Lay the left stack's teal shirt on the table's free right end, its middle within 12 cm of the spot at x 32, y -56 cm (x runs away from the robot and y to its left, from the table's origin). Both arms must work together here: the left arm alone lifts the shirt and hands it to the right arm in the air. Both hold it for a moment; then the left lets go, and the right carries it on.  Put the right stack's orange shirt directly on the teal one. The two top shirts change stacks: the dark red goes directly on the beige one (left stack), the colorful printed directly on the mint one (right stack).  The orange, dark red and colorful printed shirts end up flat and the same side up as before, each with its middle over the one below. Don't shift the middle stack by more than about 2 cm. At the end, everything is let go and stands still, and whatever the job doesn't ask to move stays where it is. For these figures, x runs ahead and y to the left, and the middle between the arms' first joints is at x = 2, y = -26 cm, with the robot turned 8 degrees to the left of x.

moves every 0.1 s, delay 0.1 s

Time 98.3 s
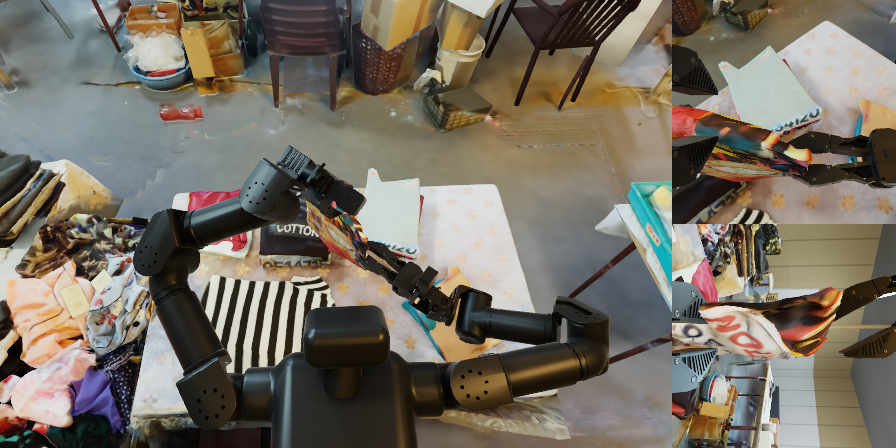C559 R515756385423500564564500577022e631723308 L501720397531588535443547433040e410698348

R502499504502502497490 L481477491502497500500
R504498507504503495490 L473473487503495498500
R507494514510506490490 L460478485506492496500
R511494520514508485490 L450486485509489494500e451498463
R512492524516509483490 L444494486510487493500e447505457
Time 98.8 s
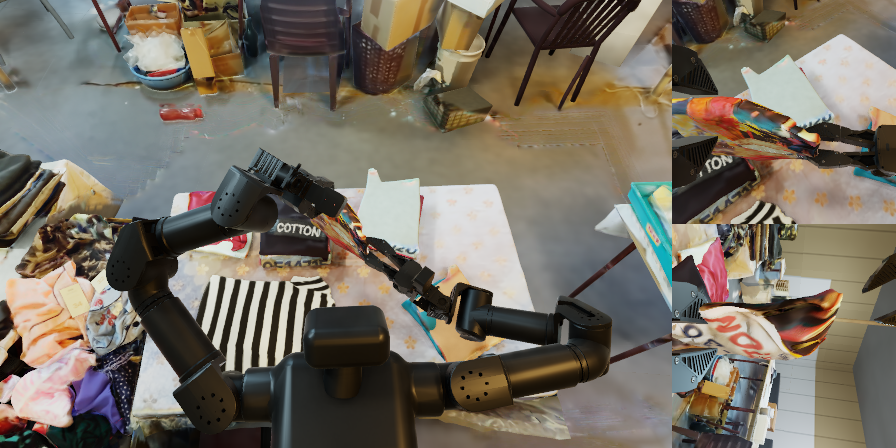C559 R517757389428503569568485571022e631722307 L488709391531585543451553431040e400694340

R514491526517510482490 L442498486511486494500
R513492526517510482490 L457502489508490496500
R512492526517510482490 L471501491505493497500
R512495527515510481490 L486502496502496498500
R513496528514510480490 L495501499
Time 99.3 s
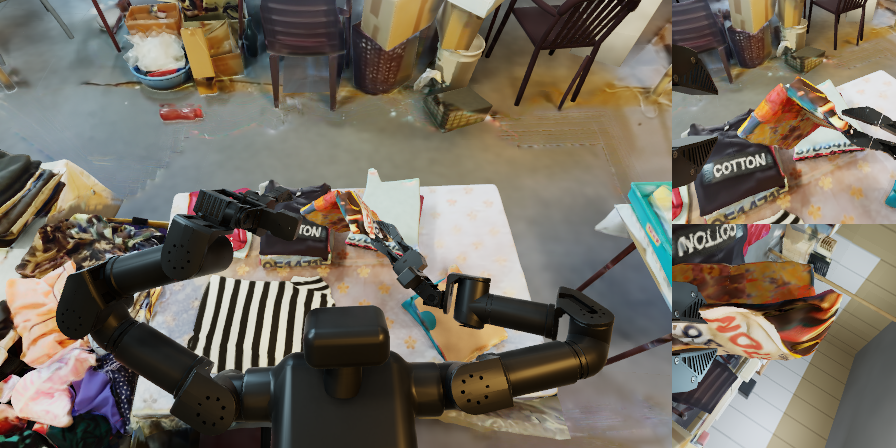C559 R525755403444503583568445548022e630720311 L467708386529575560468567433040e381698323

R513496528512511479490 L499502500
R513496529510511478490
R512497529508511478490
R513497530508512478490
R512499531508512477490
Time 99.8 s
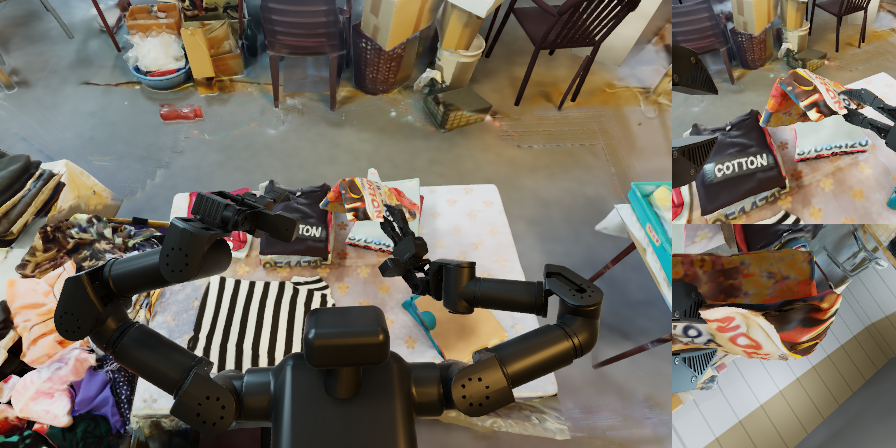C559 R535756418465506594547415523022e624714323 L466708386529574561469567433040e380699322

R513500532508512477490
R512503534507512477490e470496538
R512505535507512477490
R509509538506510481490
R507513540504508484490
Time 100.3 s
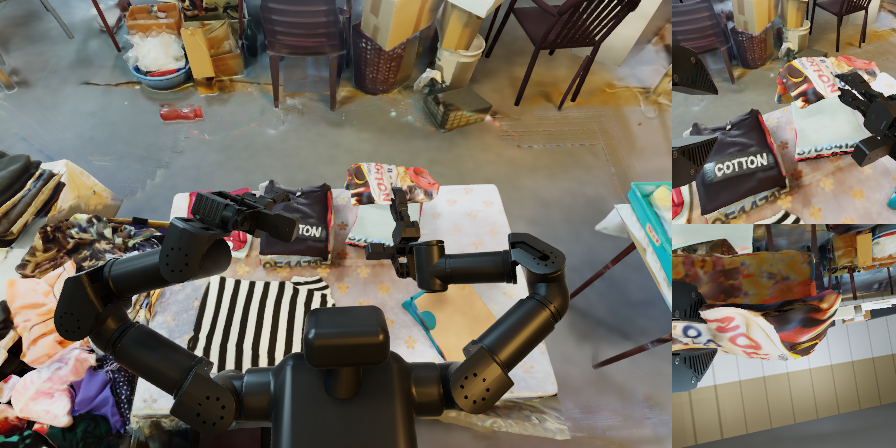C559 R543758435489503599512401504022e610711342 L466708386528574561469567432040e380699322

R506519544501506490490 Le499496496
R504523547498503496490 Le499495496
R502529542
R502534536499500498490
R501541515
